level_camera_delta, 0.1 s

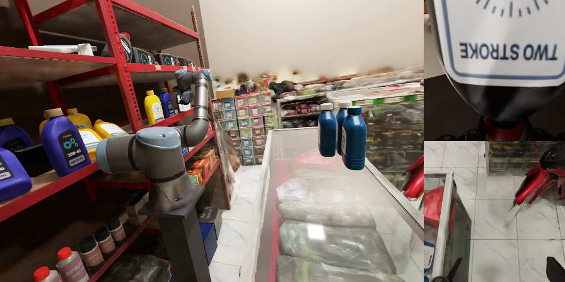R 742 -77 638, 17 88 44, 95 -2 -32, 88. L -235 -31 1524, -25 -25 93, -97 0 -26, 39. Camera 178, -4 27 96, 99 16 0

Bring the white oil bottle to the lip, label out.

R500500500500500500501 L499494499501500500461
